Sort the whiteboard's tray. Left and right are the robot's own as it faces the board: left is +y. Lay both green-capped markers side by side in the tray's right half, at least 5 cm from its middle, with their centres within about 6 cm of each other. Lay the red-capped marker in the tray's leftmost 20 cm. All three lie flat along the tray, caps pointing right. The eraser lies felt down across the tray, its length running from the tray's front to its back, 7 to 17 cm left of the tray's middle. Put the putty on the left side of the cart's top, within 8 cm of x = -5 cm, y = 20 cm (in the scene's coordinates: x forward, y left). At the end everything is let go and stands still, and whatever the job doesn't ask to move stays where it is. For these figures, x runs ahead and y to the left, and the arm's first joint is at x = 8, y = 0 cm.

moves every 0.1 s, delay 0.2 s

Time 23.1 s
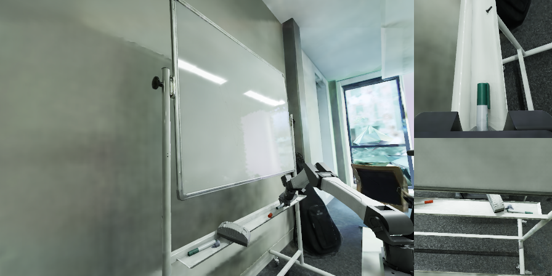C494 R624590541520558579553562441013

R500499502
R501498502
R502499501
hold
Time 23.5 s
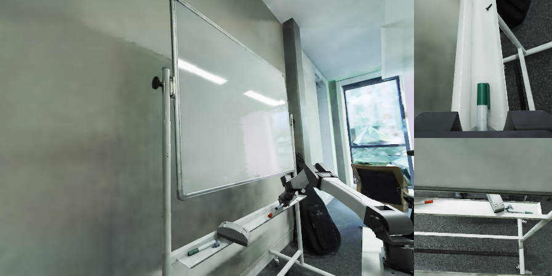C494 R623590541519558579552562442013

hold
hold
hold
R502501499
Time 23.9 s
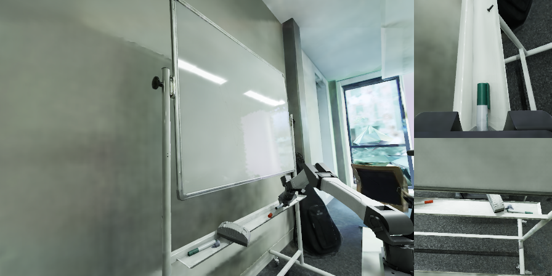C494 R623590542519557580552563442013

R501501499500500499516
R501501499500500499516
R501501499500500499516
R501503498
R501504497
R501504497
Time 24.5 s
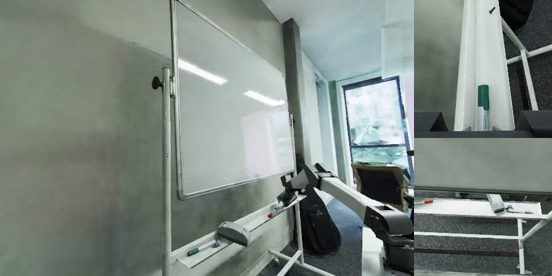C494 R623589542520556581552564443030

R501504497
R502495494
R503488490
R501481485498497499500
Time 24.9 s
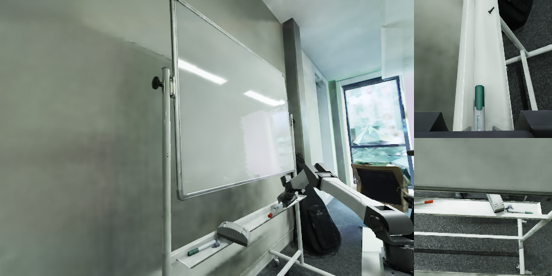C494 R623590542520556581552564443029

R499475481496495498500
R493470481497492496500
R488465482498490496500
R483461483500487495500
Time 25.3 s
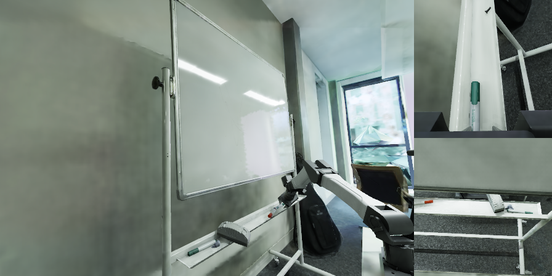C494 R623590539520556580552563443029

R480456485501485495500
R473453484503482494500
R469452482503479494500
R464452478504476493500
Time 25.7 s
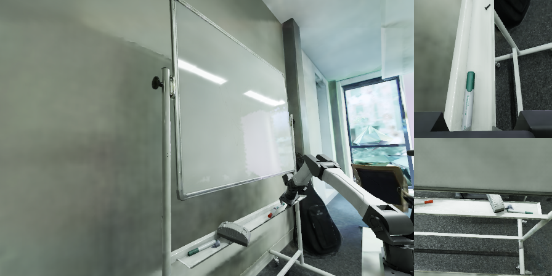C494 R622588531518560578561555443029

R462451477505475492500
R468454484506479494500
R468454483507479494500
R468456480507478494500
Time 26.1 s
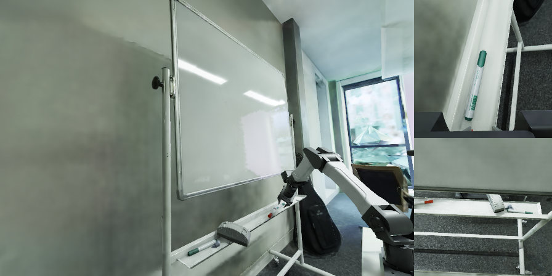C494 R614583521508563577574548453029

R472460478506480494500
R469459478507479495500
R467458476508478495500
R469459475507479495500
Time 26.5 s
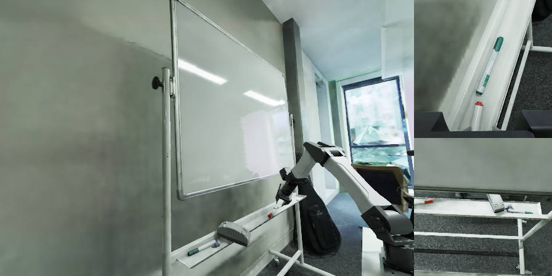C494 R607579513499563578584543466029

R468460473507479495500
R468460473508478495500
R469463471507479495500
R469464470507479495500
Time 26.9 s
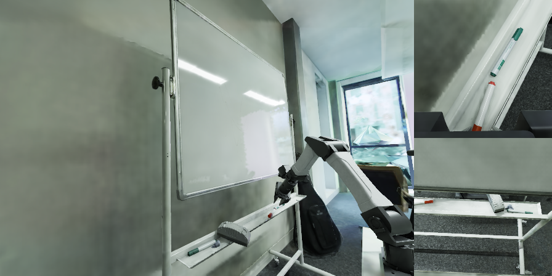C494 R600576505491563577590538480029

R468465468507479495500
R470467469506479495500
R470468467506479495500
R470470465506478495500
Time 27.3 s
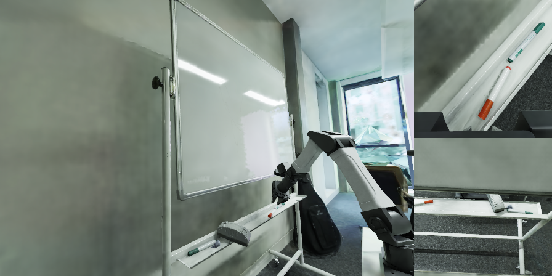C494 R592571493480563575595531499029

R473473464505479495500
R473475463504479495500
R473477461504479495500
R475480460503480495500
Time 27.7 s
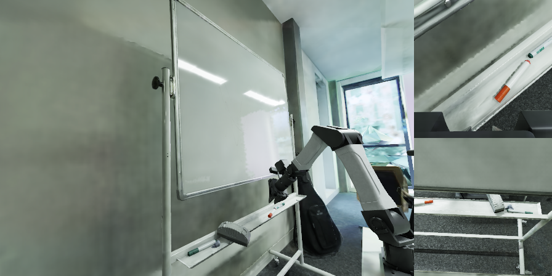C494 R584567483471562573595525517029

R475483457502479495500
R475484456502479494500
R477485458502480495500
R476485456502480494500
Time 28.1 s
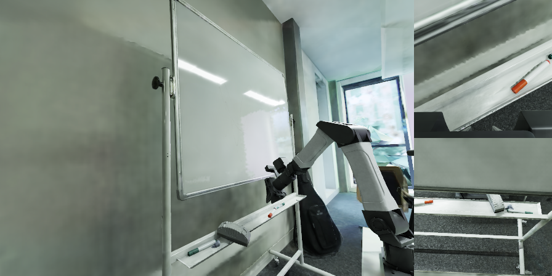C494 R577564472463562569592518534029

R476486455502479494500
R477487457501480495500
R477489456501480495500
R478491455501480494500
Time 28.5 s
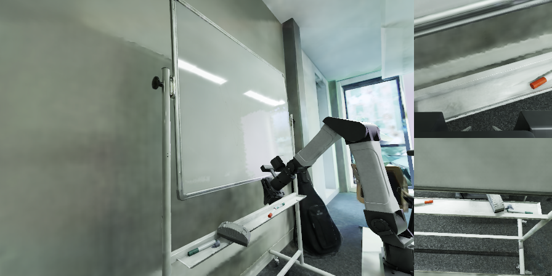C494 R570562462456563564587512548029

R480492456501481495500
R479493456501480494500
R479493457502479494500
R482494461502481495500
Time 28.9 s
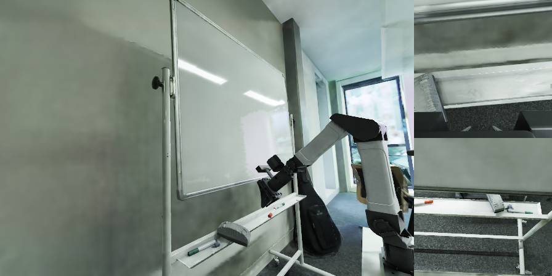C494 R562561448448565555576505565029

R481495461502481495500
R480497464502481495500
R482496468502483495500
R482498475501486496500
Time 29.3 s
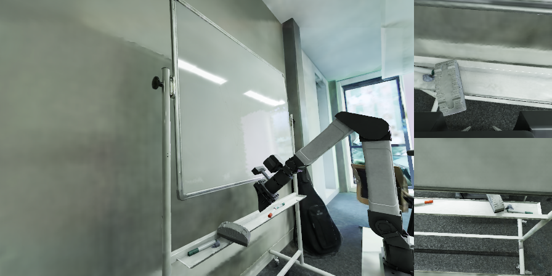C494 R554562437443567547563499578029

R485500482501489497500
R485501487501491498500
R486503490500492498500
R487502493500493498500
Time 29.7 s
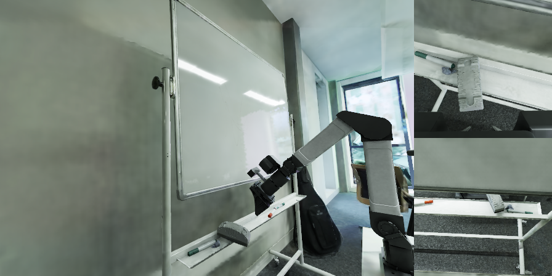C494 R549563431440568541553496585029

R488499498501495499500
R487496501501496501500
R486494504502497502500
R485493506502497502500
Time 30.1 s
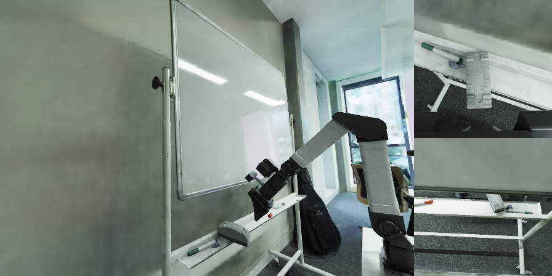C494 R547567427440571536548495588029

R483492506503497503500
R484489506503497503500
R487487506503498503500
R489485507503498504500
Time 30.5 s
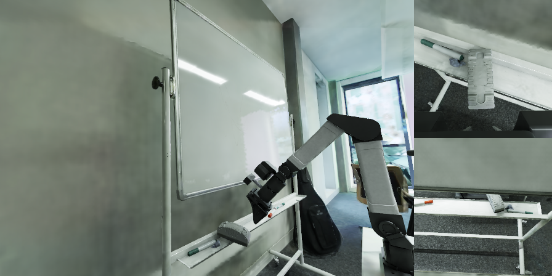C494 R545570427441573534546496589029

R489486506503498503500
R490487505503498503500
R490487506503498503500
R492489504502498503500
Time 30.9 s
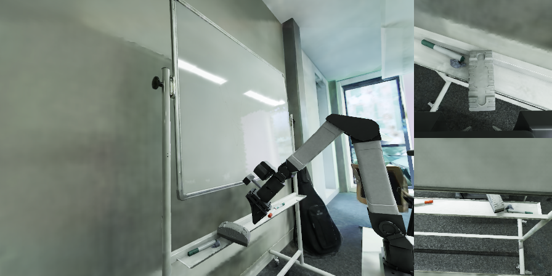C494 R544569427441573534546496589029

R495493502
R498497499
R499499499
hold
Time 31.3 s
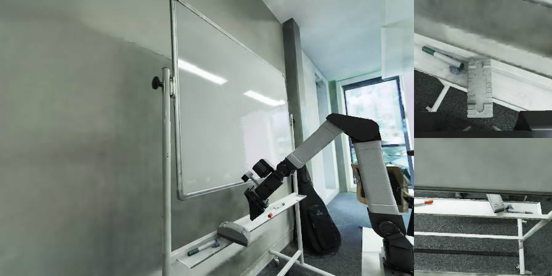C494 R542567429439571536545494589029

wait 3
R487502506502500503540
R475505513503500506540
R466511517504500508532
R464516518504500509510
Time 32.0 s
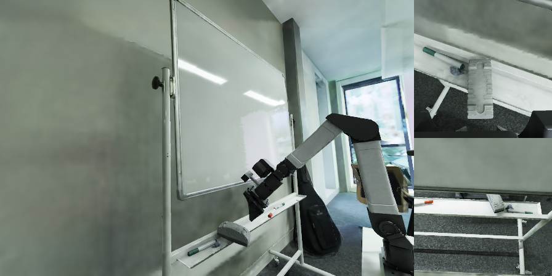C494 R541567430438570536545494589052

R467517515503500508500
R468515515503501508500
R470513513503501508500
R474512511502501507500
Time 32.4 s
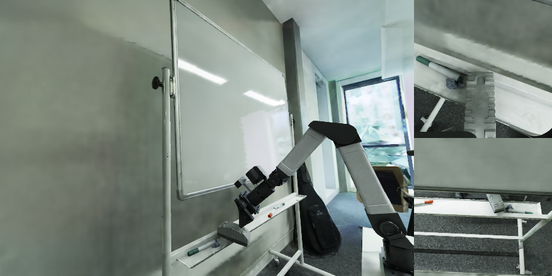C494 R532574434434565537543493590073

R482508507501502505500
R487508506500502504500
R489508505500502503500
R490510505499502503500
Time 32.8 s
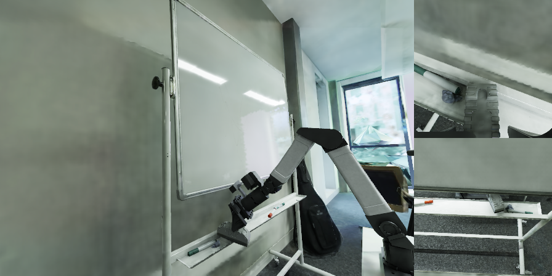C494 R525578437431561538543493590073

R494510502
R495510501
R495509501
R494510501
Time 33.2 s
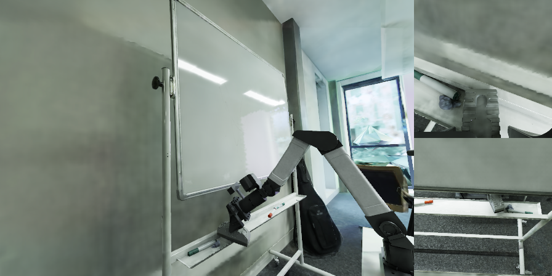C494 R523580439430560539543493590073

R496509500
R496510499
R496509500
R497508500
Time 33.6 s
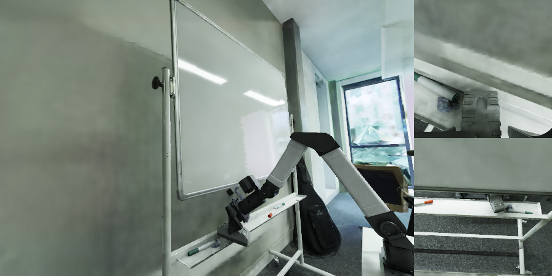C494 R522581440430559539543493590073

R498507499
R499506498
R499505498
R499506498
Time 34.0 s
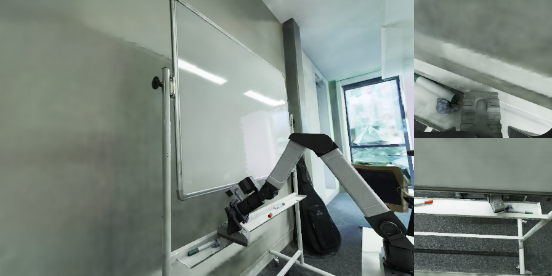C494 R521582440429559539543493590073

R500506498
R500505498
R500503499
hold
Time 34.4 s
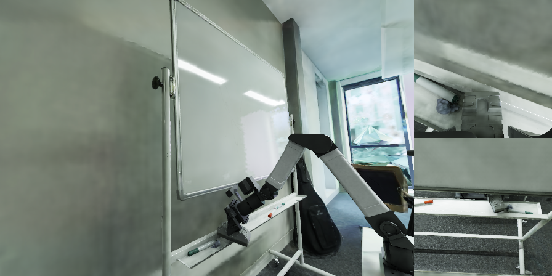C494 R521583440429559539544494590073

hold
hold
hold
R501500501501500499460
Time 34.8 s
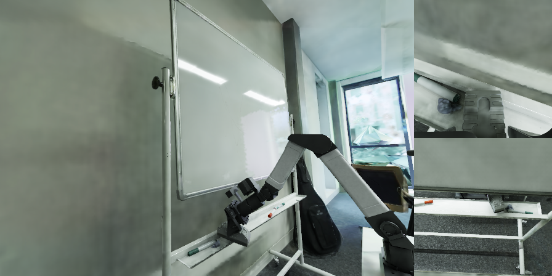C494 R520583439429560538544495589073

R500500501500500499460
R500500501500500499460
R501500501500500499460
R502501500500500499460
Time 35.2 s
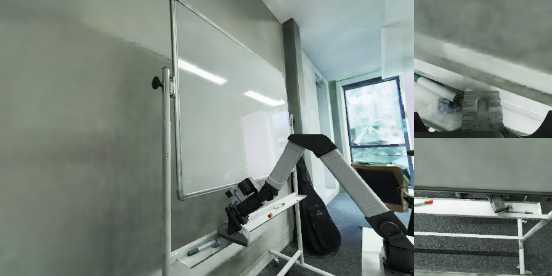C494 R520583439429559538544495589053

R502501500500500499460
R502501500
R502501500
R502501500
R502501500
R502501500
R502501500
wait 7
R502492499501500500490
R503484499502500501490
R505472501503500502490
R507460503504500503490
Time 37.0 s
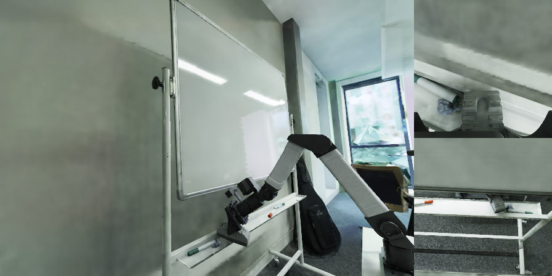C494 R520583439429559538544495589052

R515459514505503505490
R522464524504505506490
R525476526503506505490
R530487527501506504490
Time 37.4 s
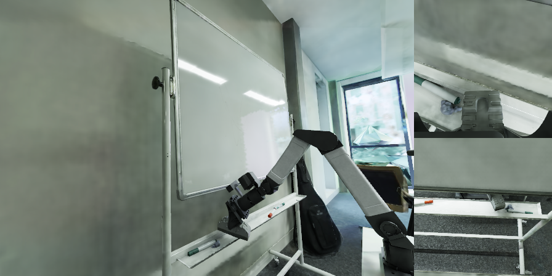C494 R521577439429559539544494590052

R530491523500505504490
R523488517500503504490
R523484520501503505490
R523482523502504506490
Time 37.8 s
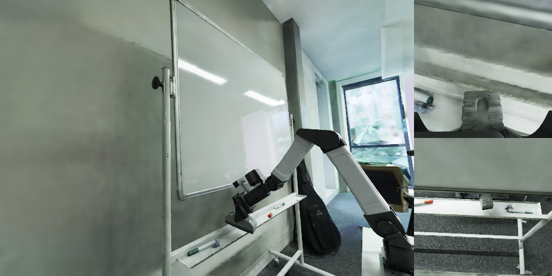C494 R532575451434558547554494584052

R516482517502502506490
R519482520502503506490
R519481522502503507490
R522481527502503507490
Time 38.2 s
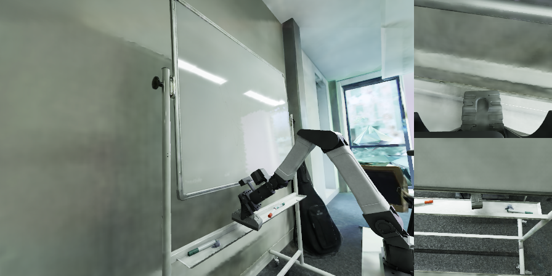C494 R541575458437558551561496579052

R524480531503504507490
R520479531503504507490
R515479530503503507490
R512481529503502507490
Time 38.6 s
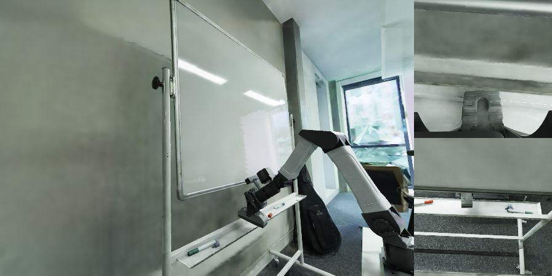C494 R550575466440558556567498574052

R513487527502502506490
R514495524501502504490
R514502521499502503490
R509509516
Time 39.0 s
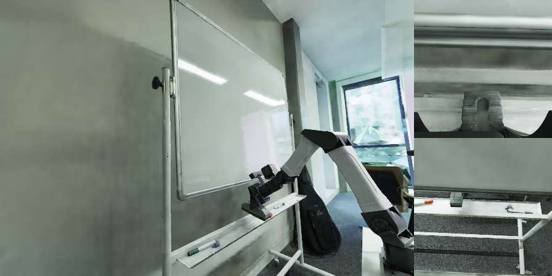C494 R557570476442554561572499570052

R505513513498500501490
R500515508
R496514505499498500490
R496508505
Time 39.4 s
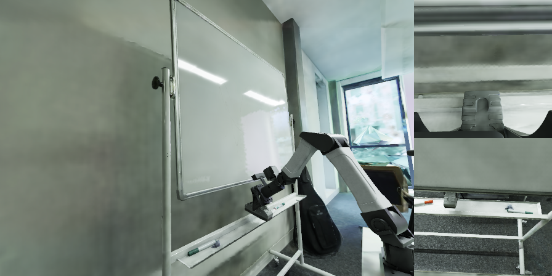C494 R561573480444555562574500567052

R495505506501498501490
R495503506
R495503506501498501490
R495505506
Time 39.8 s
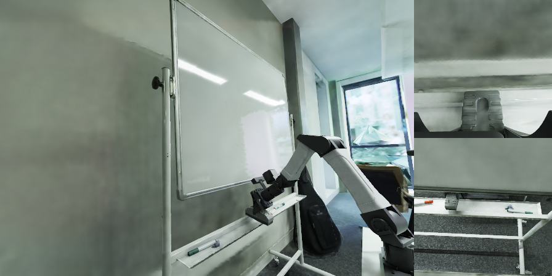C494 R562579480445559560574501567052

R495505506
R495503505501498501490
R495503505
R494501506
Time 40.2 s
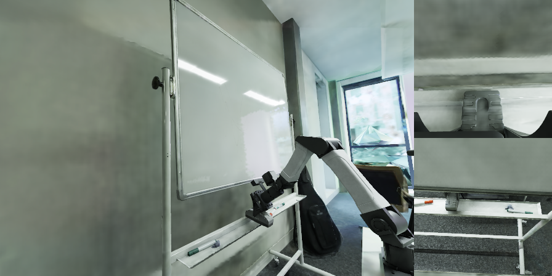C494 R562582480446560559574501567052

R494500506502498502490
R495499505
R495499505
R495499504
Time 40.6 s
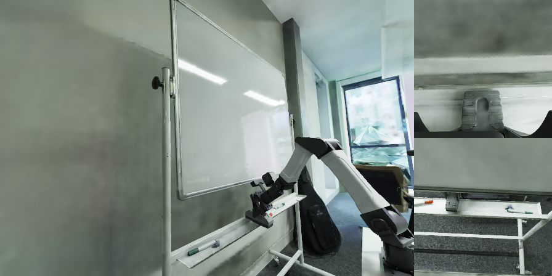C494 R562583480446561558574501567052

R495499504
R496499503
R496499502
R497500501
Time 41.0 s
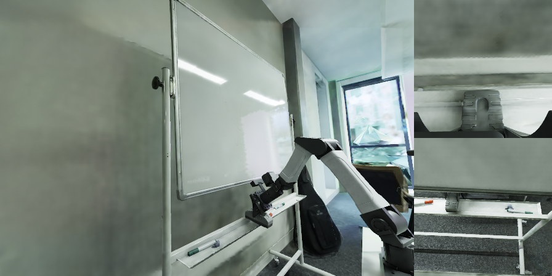C494 R561583481446560558574501567052

R498500501
hold
hold
hold
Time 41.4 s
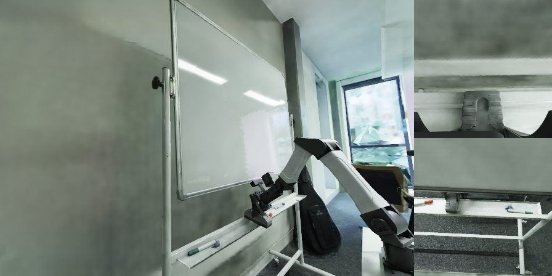C494 R560583481444559558573501568052

R500500500500500500522
R500500500500501500522
R500500500500500500521
hold
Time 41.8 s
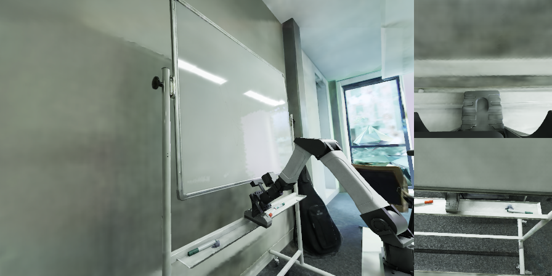C494 R560583481444559558573501569061

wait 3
R501486500502500501500
R501474499503500502500
R503463495505498502500
R505453492507496501500
R508451486509493499500
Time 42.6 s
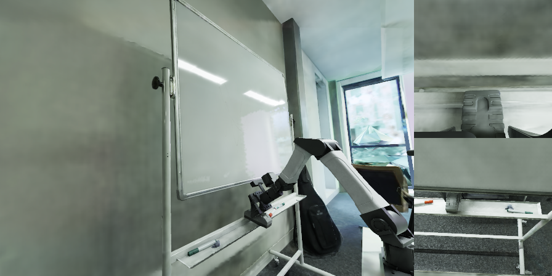C494 R560582481444559558573502569074

R511459481509491497500
R513473471509487494500
R514482463509484491500
R511485457510481489500
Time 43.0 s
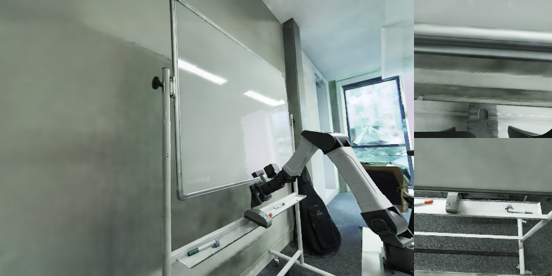C494 R560568480439551561568495573074

R507482455511479488500
R498483452511477487500
R490487449509476487500
R490494458505481489500
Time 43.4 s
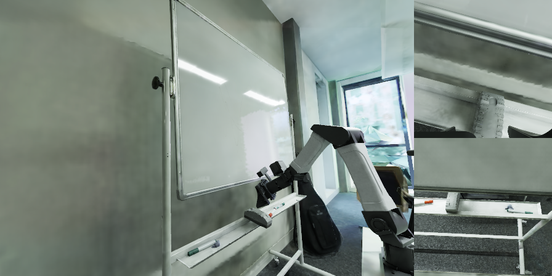C494 R564564470434551555554481582074

R485500458502481489500
R484504457501482489500
R487504460501484490500
R481503459502482490500
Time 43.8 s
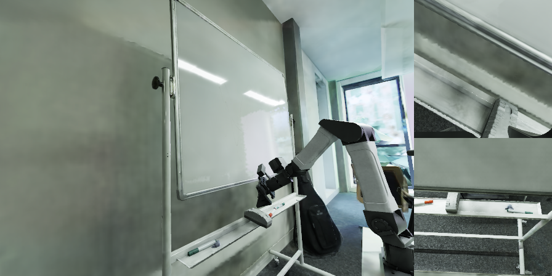C494 R558560460428552546535470589074

R479503461503482490500
R481504465502484491500
R477506468503483491500
R475507472505483491500
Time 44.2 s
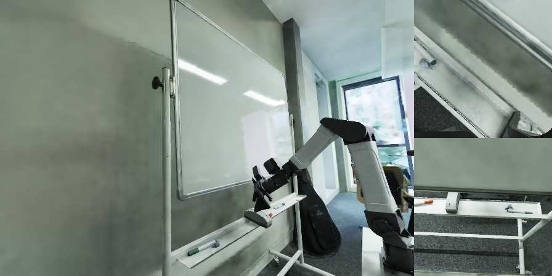C494 R550562450425557534516465592074

R476506477505484492500
R472512478505484491500
R473518478505484490500
R474520479505485490500
